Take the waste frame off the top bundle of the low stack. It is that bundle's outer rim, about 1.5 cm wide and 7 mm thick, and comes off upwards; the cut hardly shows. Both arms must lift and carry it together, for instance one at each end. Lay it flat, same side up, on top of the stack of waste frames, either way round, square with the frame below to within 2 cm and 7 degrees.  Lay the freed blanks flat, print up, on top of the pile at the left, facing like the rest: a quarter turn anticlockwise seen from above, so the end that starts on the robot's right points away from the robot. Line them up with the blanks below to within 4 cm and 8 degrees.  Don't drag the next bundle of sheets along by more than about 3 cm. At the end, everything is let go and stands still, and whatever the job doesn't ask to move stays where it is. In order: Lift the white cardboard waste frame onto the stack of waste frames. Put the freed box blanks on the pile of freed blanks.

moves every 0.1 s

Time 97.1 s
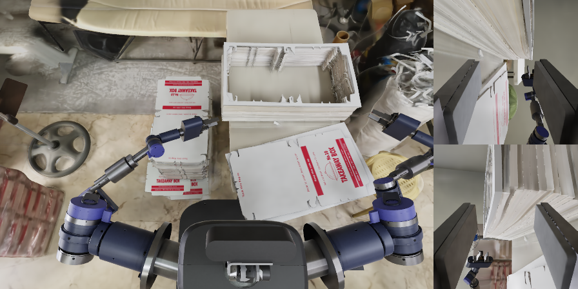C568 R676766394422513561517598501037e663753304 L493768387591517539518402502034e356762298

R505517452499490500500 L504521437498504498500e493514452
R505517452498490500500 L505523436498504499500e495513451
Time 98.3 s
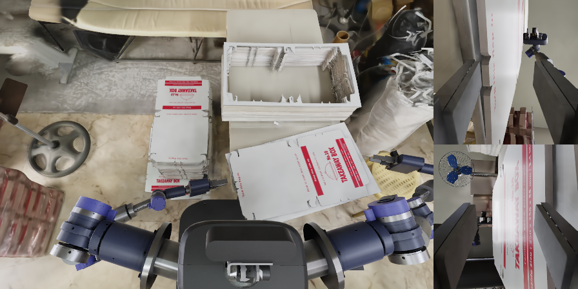C568 R678787347405515529517599504037e681747284 L503791320596517522517402503034e352767259

R495510489499498500500 L516507490499503500500
R496508492 L513504494
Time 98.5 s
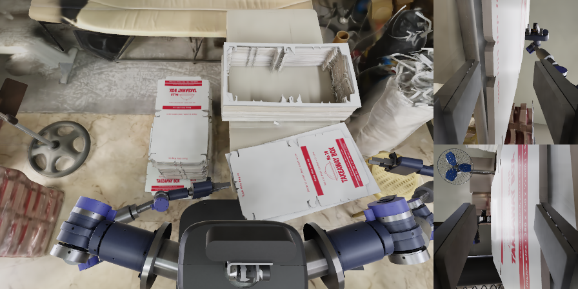C568 R677789345405515527517599503037e681748283 L507793318596518519517402503034e354768259

R497506495 L509503497
R499503497 L505501499
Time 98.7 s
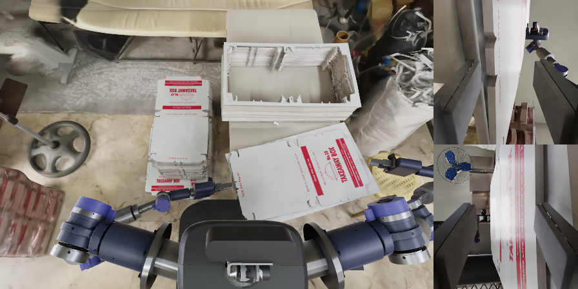C568 R676790344405515527517599503037e681749283 L508793317597518519517402503034e355769259

hold
hold
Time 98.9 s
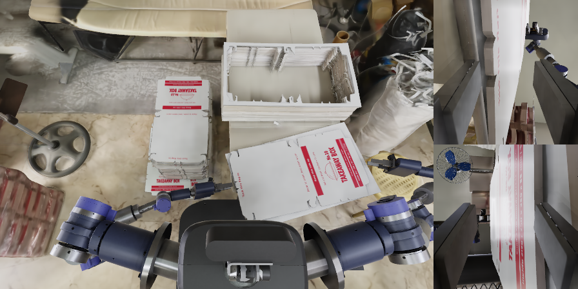C568 R676790344405515527517599503037e680749283 L508793317597518519517402503034e356769259

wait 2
R498501500 L501502500
R497503500 L501503500
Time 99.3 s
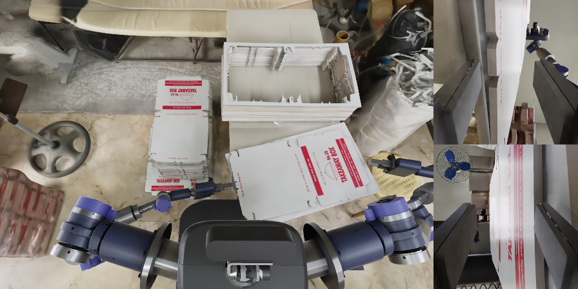C568 R676790343405515527517599503037e680749282 L508794317596518519517402503034e356769260

R492505498 L503507501
R488506497 L505510501
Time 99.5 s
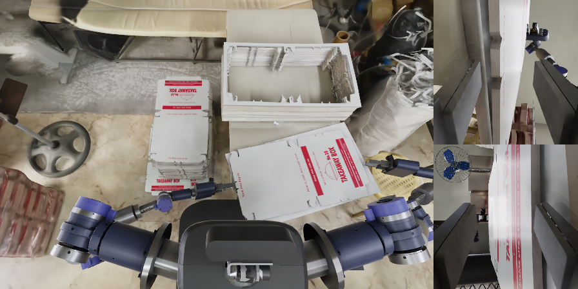C568 R674792343405516527517598503037e678751282 L510795317597517519517402503034e356769261

R483504496 L504508501
R481502496 L502505501
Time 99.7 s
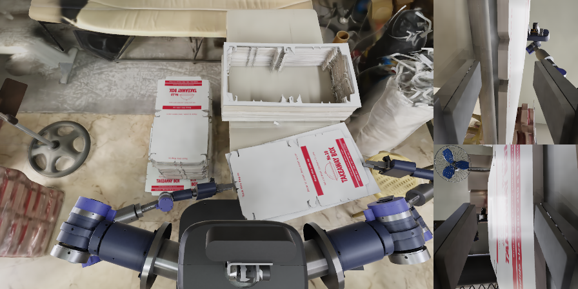C568 R670792342405516527517598503037e673755281 L510797318597517519517402504034e356769263

R480502496 L501502501
R479501496
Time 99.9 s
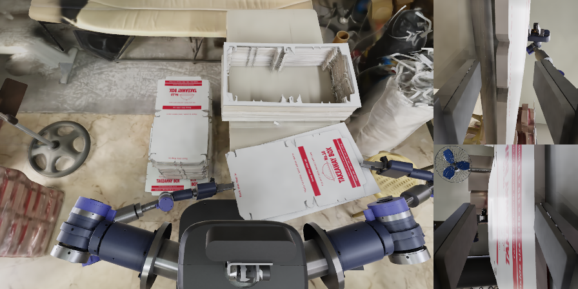C568 R666792342405516527517598504037e668759280 L510797318597517519517402504034e356769263

R479501495 L501499500
R480501495 L501499500
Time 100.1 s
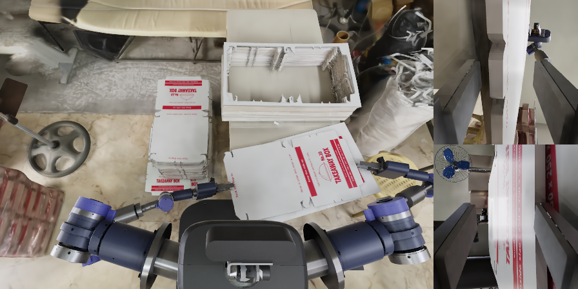C568 R663792341405515527517598504037e665762279 L510797318597517519517402503034e356769263

R485500497 L502498500
R490499498 L502498500
